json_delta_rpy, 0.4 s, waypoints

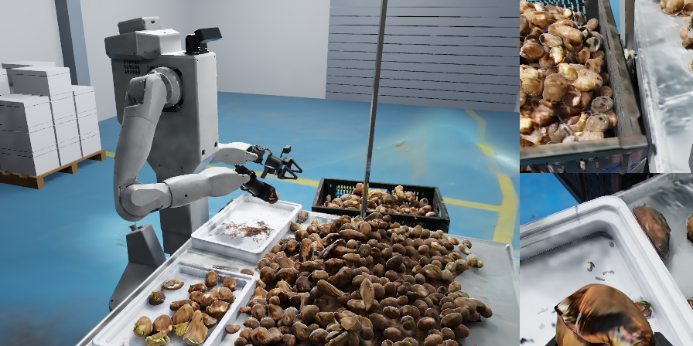R 404 21 133, 38 67 -64, 86 -50 -1, 48. L 450 263 160, 93 2 -36, 1 -100 -3, 89. Camera 967 -1651 886, -32 88 -34, 94 34 0

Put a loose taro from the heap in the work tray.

{"right": {"position": {"x": -58.2, "y": 42.6, "z": -45.0}, "rotation": {"roll": 0.2, "pitch": -0.4, "yaw": 14.2}, "grip": 0.04}, "left": {"position": {"x": -0.7, "y": 1.9, "z": 0.0}}}
